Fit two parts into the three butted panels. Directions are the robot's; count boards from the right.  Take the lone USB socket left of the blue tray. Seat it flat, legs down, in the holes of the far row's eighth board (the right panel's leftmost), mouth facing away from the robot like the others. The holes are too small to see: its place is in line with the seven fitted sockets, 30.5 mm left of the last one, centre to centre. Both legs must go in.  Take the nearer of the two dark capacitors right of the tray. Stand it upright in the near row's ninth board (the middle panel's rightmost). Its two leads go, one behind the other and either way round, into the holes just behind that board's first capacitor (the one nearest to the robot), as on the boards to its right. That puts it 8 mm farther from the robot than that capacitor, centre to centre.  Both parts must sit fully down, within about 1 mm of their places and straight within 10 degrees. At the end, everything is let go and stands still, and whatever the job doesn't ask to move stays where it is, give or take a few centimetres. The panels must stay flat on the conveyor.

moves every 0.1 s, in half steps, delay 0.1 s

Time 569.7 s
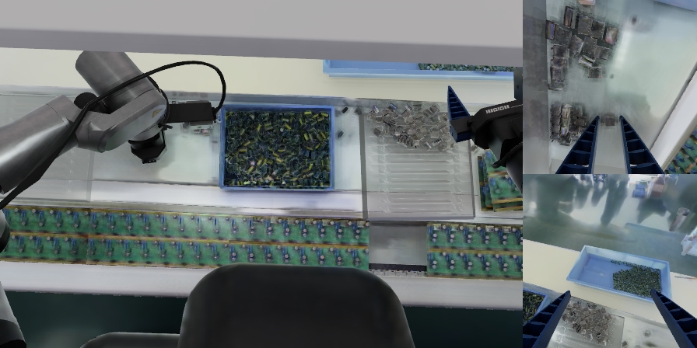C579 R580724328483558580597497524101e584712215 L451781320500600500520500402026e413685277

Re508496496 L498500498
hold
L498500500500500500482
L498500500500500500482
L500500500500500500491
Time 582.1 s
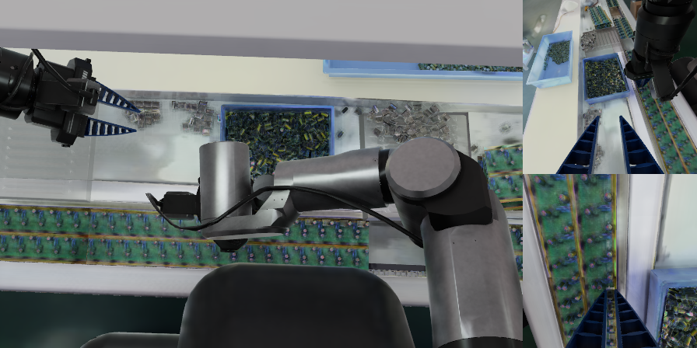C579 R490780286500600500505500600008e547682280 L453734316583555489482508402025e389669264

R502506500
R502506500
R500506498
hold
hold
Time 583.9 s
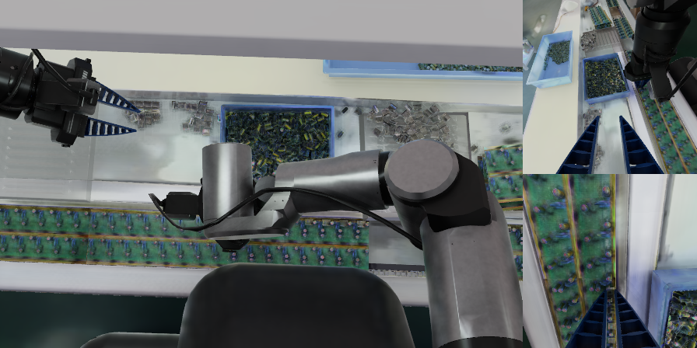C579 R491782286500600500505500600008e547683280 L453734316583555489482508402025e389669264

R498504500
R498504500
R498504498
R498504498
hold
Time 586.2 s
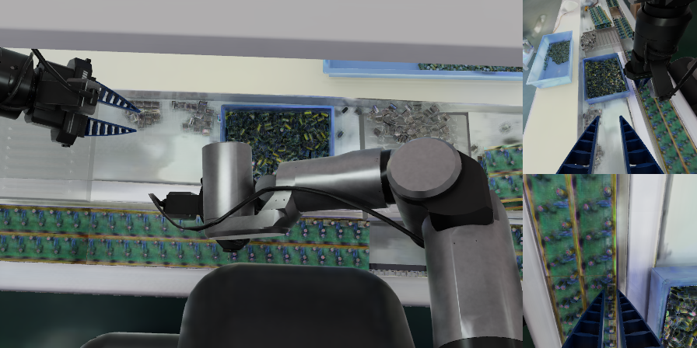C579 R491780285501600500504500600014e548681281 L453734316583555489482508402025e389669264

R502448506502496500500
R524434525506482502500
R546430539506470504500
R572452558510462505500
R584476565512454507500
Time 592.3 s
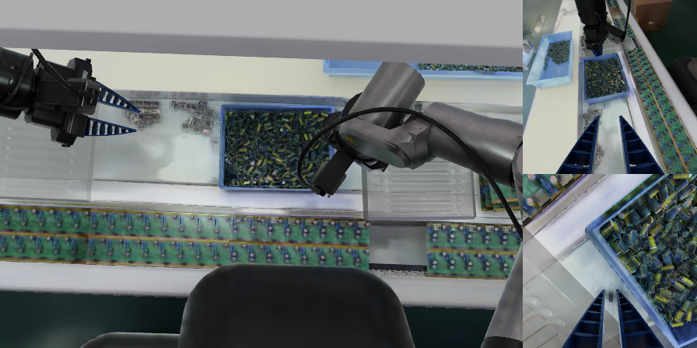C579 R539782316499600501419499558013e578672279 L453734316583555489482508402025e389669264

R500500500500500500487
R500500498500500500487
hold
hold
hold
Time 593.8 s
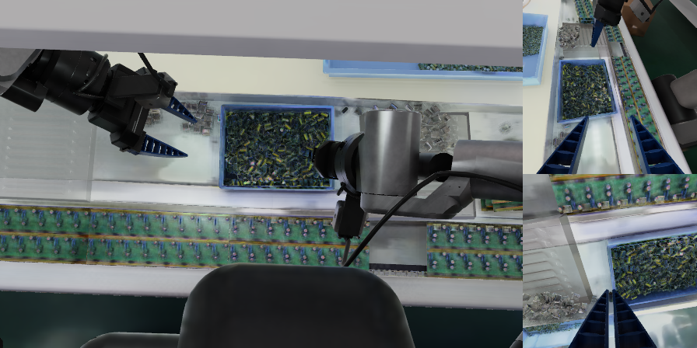C579 R530757306491596525400490502004e592657274 L476740310576558470479478405053e403673276

R455486477520448501496 L557516483482504507500
R459488480522448501496 L557516483482504507500
R457490483522448499496e510518491 L559516484482504507500
R455492483520448499496e508522492 L557516483482504507500
R447492485520450501496 L557516483480504507500
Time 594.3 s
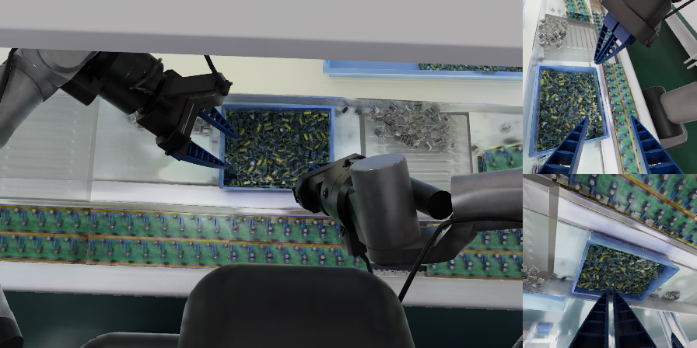C579 R518754302476590536412496452004e593659273 L491744306571556458479461410053e417677282

R445490485520450501496 L555520481480504507500
R451494485518454501496 L549520481488504505500
R457494491516462501496e500514498 L539518482
R469496492510472499496e502516496 L525516484
R476496493506482502496 L517514485
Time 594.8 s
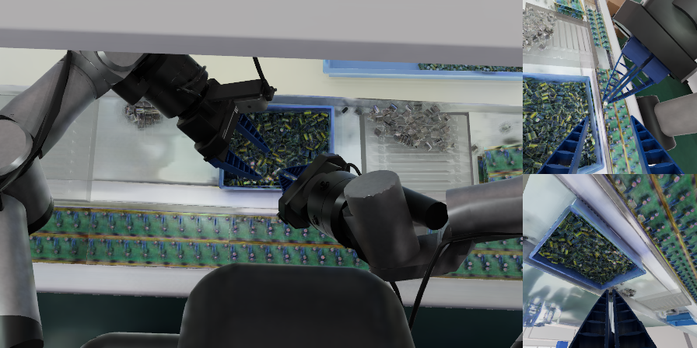C579 R507752300462584538435505424004e593661272 L501748302569555452478453415053e429681284

R488498499504492502496 L509510489e502496502
R494500498 L504504494e500492504
hold
hold
hold
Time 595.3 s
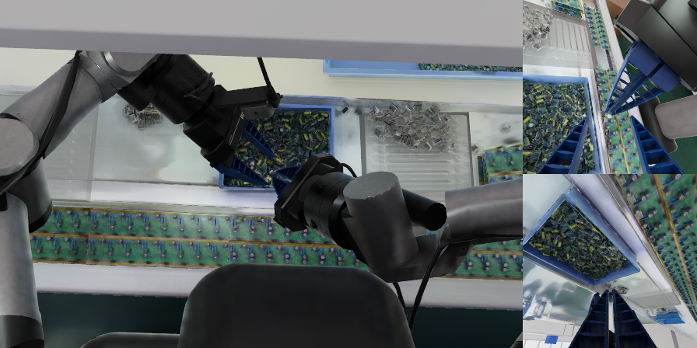C579 R505752299460583538439506421005e593663272 L502750300568555452478452415053e429680285

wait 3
L502502498
L504504498
L504504496
L504504496
L502504496
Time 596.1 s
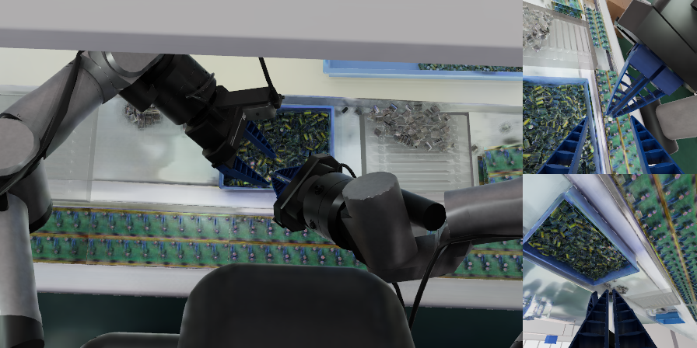C579 R505752299460583538439506421005e593663272 L503750300568555452478453415053e429680285

L502502498
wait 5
L498502498500500500460
L498502498500500500460
L498502498500500500474
L498500500500500500493
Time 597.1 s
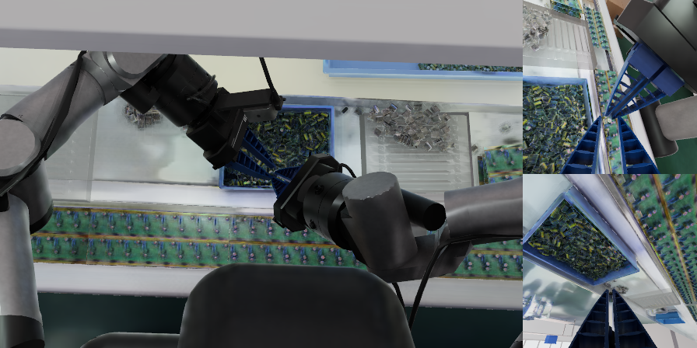C579 R505752299460583538439506421005e593663272 L503750300568555452478452415017e429681285

hold
hold
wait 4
L500500500500500500486
L500500500500500500486
hold
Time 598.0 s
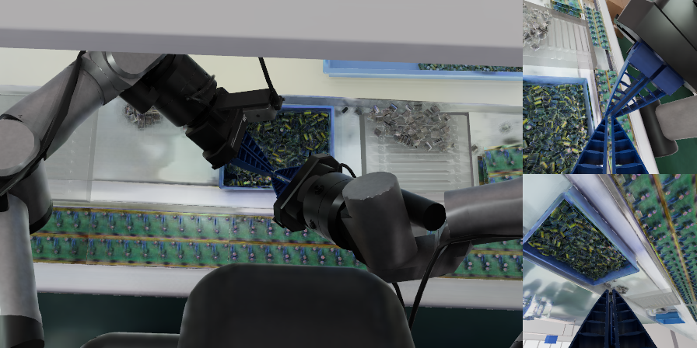C579 R505752299460583538439506421005e593663272 L503751300568555452478452415004e429681284

hold
hold
R500500500500500500514
R500500500500500500509
R500500500500500500506
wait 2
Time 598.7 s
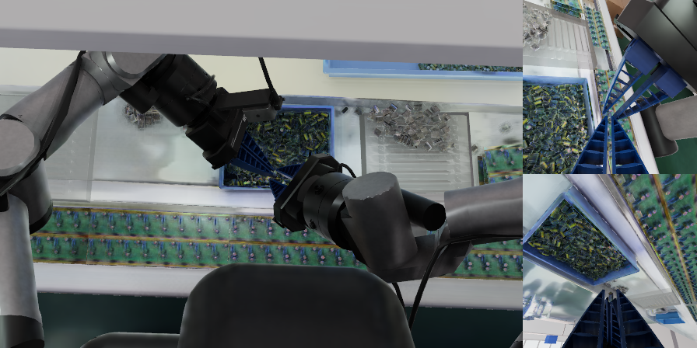C579 R505752299460583538439506421014e593662272 L503751300568555452478452415004e429681285

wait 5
R504492498 L498498502
R508482494 L494496504
R517468489 L490502497508510500496
R523460487 L487506489514520501496
R550452491 L482512475524534503496
R572446498e566442436 L478516471532544502496
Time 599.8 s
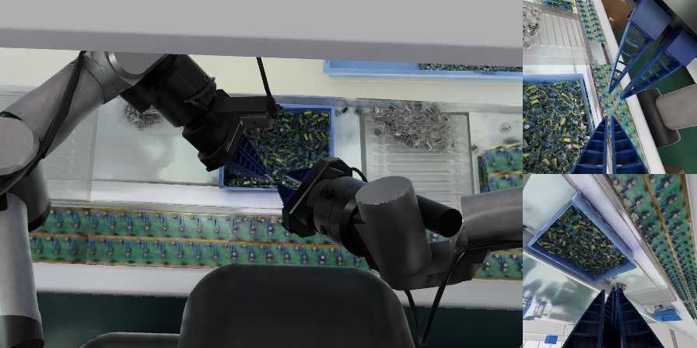C579 R510744296459583537440506421014e599656267 L500752297561560448466461415004e429679285

R591464517e568446424 L478518469532546502496
R594480530 L478518471532548502496
R582494531 L478516471534548502496
R562496526 L480516473534548502496
R531498514 L478518469534548504496
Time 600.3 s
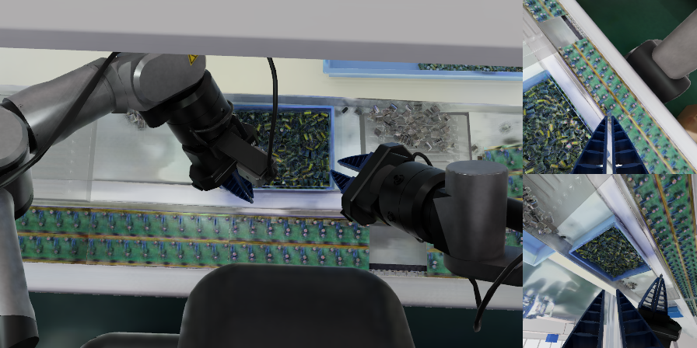C579 R528739300459583538440506420014e610645254 L494757290538576447434483427004e427673287

R512498507 L478518467534548504496
Re506510492 L474520464532548502496
Re506512492 L474522460532548502496
L474522460532548502496
L478520461532548502496
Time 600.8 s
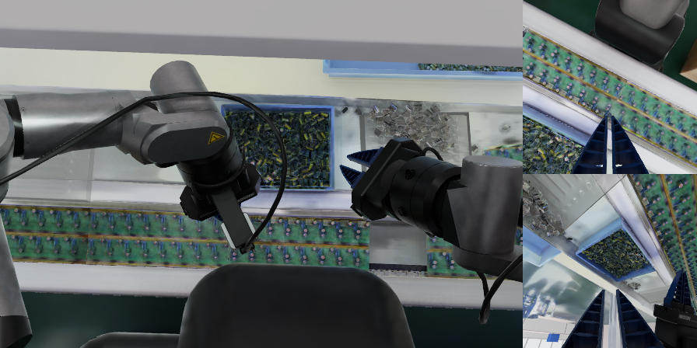C579 R531739302459583538439506421014e611645251 L487763281515591462409498460004e424667288

L480520465532548502496
L484518467532550500496
L486520469532550502496
L486524469532548502496e514526499
L491522477524540503496e506540494
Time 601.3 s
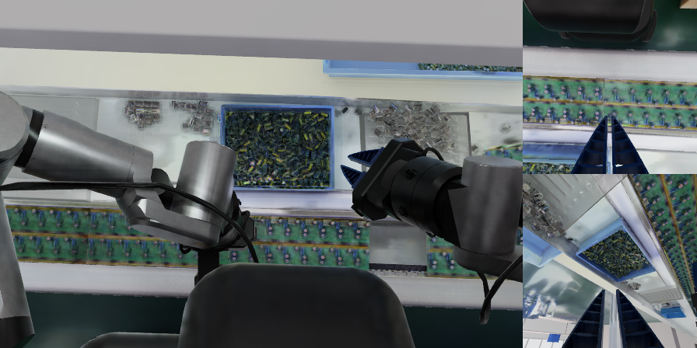C579 R531739302459583538439506421014e611645251 L481769274501600493400501508004e427664289

L497522478516528501496
L501520488508514500496
L501518490
L504516498e487532489
L504514500e485534487
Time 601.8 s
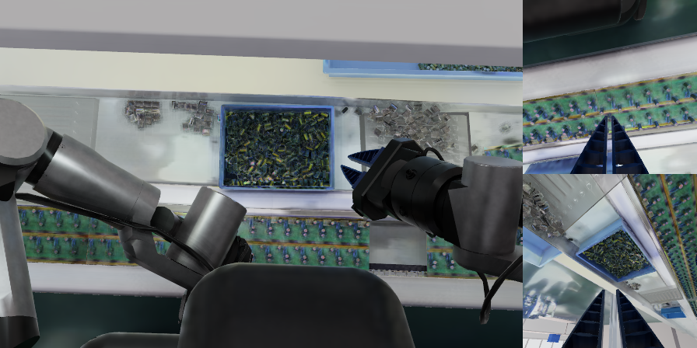C579 R531739302459583538439506421014e612645251 L481774271499600500402499521004e428671288

L502514498
L502512502
L502510500
L504508498
L504508498e493518490
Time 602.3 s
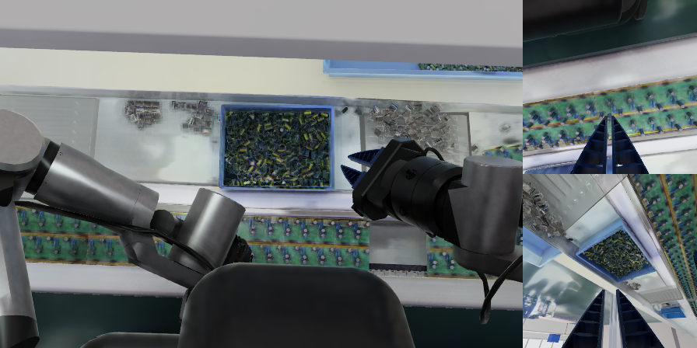C579 R531739302459583538439506421014e612645251 L481776271499600500402499520004e426675286

L504508498e491520490
L504506500
L502502502
hold
hold
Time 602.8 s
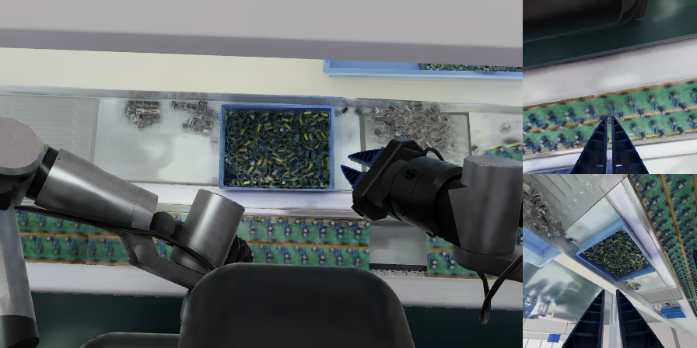C579 R531739302459583538439506421014e612645251 L481778271500600500402500520004e425678285

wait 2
L502502500500494500496
L500506500500490500496
L500508500500490500496
L500506500500488500496
L500506500500488500496
L500506500500488500496
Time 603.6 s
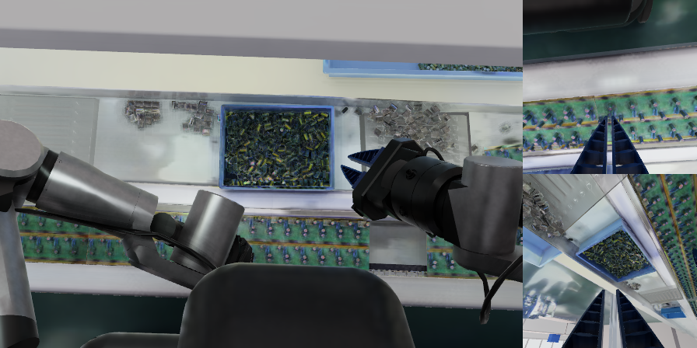C579 R531739302459583538439506421014e612645251 L481779271500600500401500511004e425679284

L500504500500490500496
L500504500500492500496
hold
L500504500
hold
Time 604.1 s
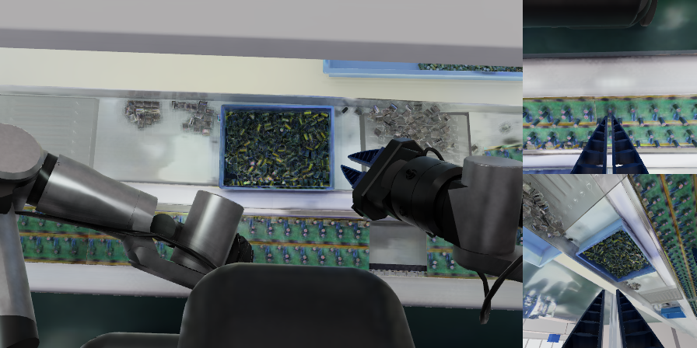C579 R531739302459583538439506421014e612645251 L480780271500600500400500504004e425681283

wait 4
L498502500
hold
L498502500
L500502500
L500504500
hold
hold
L500504498
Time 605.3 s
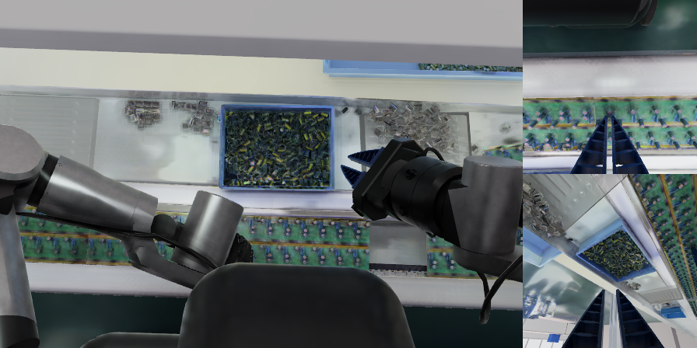C579 R531739302459583538439506421014e612645251 L480781271500600500400500504005e425681283

L500504498
L500504500
L502504500
hold
L500500500
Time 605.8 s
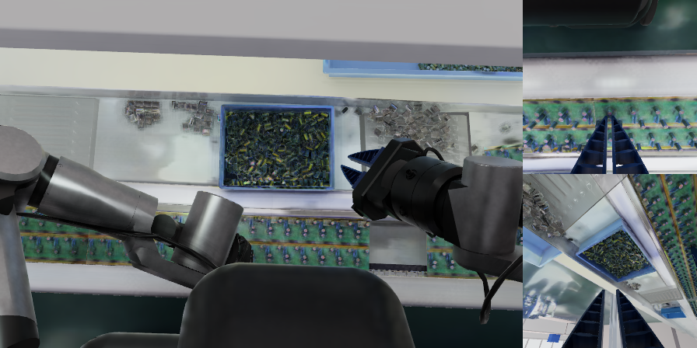C579 R531739302459583538439506421014e612645251 L480782271500600500400500504005e425681283

hold
L500498500
L500496500
L500494500
L500496500
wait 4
L498500502
hold
hold
hold
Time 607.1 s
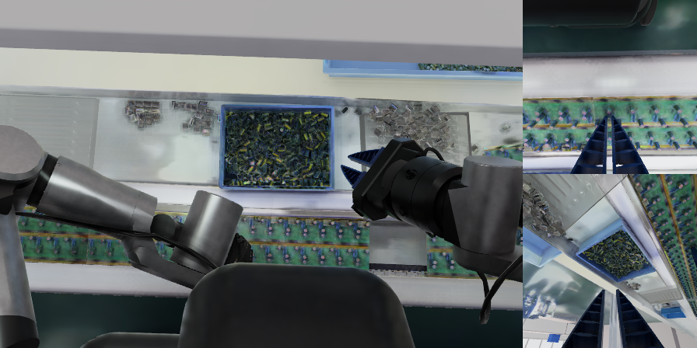C579 R531739302459583538439506421014e612645251 L480781271500600500400500504005e425681283

hold
hold
L502500500
L502500500
L502502500
hold
L502502498
L502504498
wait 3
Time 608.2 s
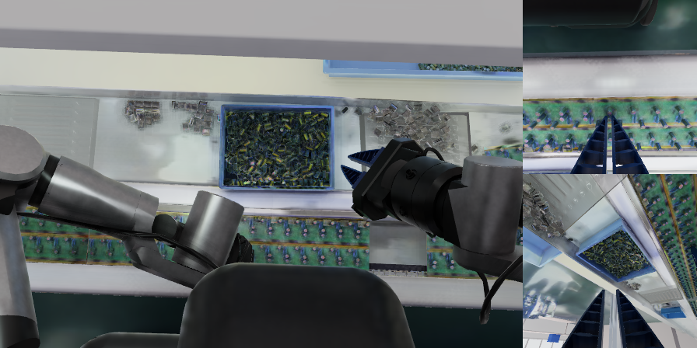C579 R531739302459583538439506421014e612645251 L481782271500600500400500504005e425682283

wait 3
L500502500500500498514
L500502500500500498505
hold
L492502500
L494500500
L496500500
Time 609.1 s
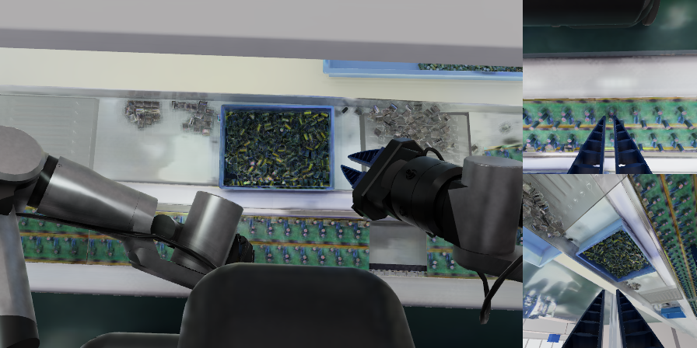C579 R531739302459583538439506421014e612645251 L481782271501600500400501504009e425681283

L496502500
L496498500
L496496500
L496490500
L496486500
L498484502
L498482502
L498462504
L496442504
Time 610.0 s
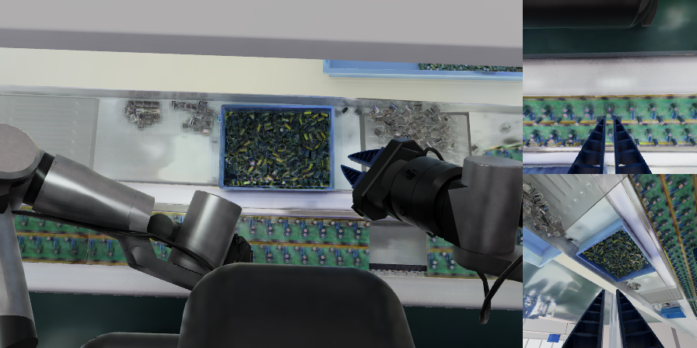C579 R531739302459583538439506421014e612645251 L480778270501600499400501504009e423679283

L471420520
L444404531
L434420538
L438442536e439424484
L451460525e455440485
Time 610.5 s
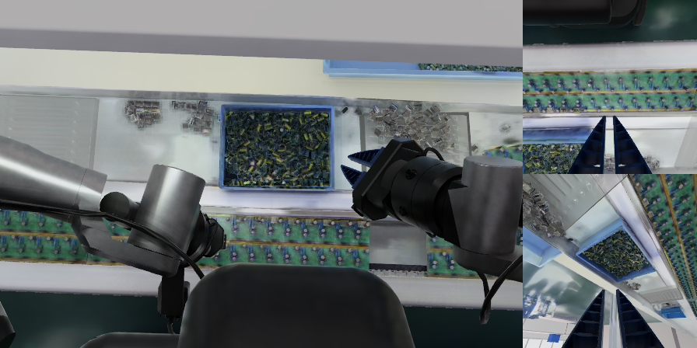C579 R531739302459583538439506421014e612645251 L468758276501600499400501504009e411663283

L461470520
L481484509
L494494504
hold
hold
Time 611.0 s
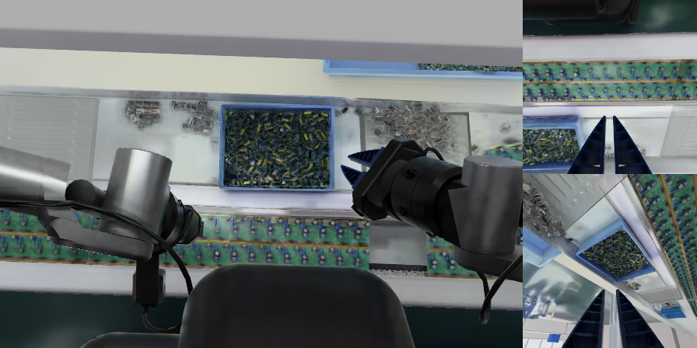C579 R531739302459583538439506421014e612645251 L463755279500600500400500504009e405656281

hold
hold
hold
hold
hold
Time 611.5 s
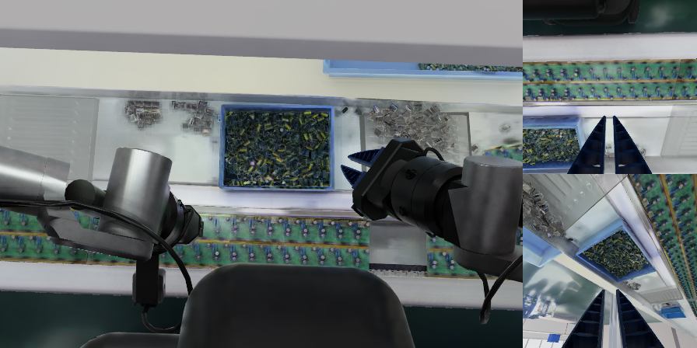C579 R531739302459583538439506421014e612645251 L463755279501600500400501504009e405656281

hold
hold
hold
hold
hold
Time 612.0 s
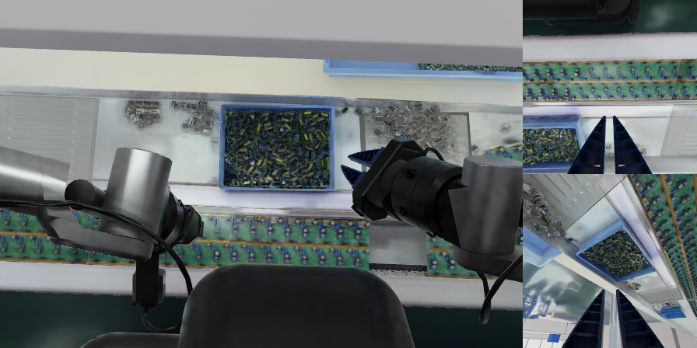C579 R531739302459583538439506421014e612645251 L463755279501600500400501504009e405656281

done
